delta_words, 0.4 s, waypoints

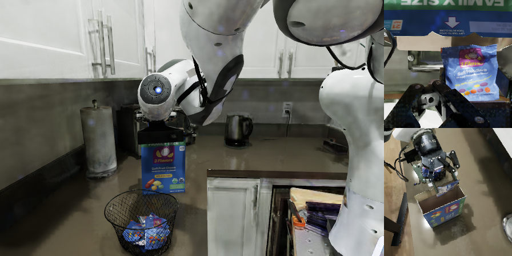R -131 159 796, -15 41 90, -99 1 -17, 65. Camera 447, 0 23 97, 100 0 0

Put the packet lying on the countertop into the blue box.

R left 3 down 28 away 4 tipaway 2 tipleft 1 close 35
